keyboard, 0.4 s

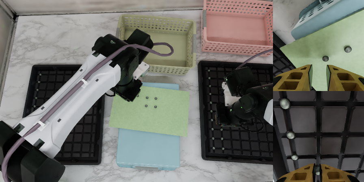R 289 654 109, 1 100 -4, 100 -1 -3, 7. L -43 582 189, -1 100 0, 83 1 -56, 18. Camera 694, -1 95 32, 100 1 0

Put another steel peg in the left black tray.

R> x5 L> d1
